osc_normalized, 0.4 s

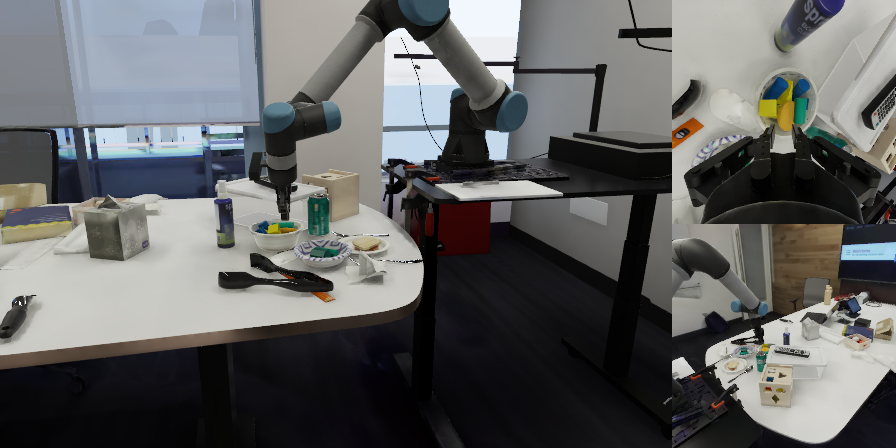R 610 223 119, -6 -40 -92, -16 -90 40, 27. Camera 712 1554 478, -17 -94 -29, -98 18 -1

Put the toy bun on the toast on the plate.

[0.000, -0.017, -0.036, 0.018, 0.000, 0.011, 0.35]
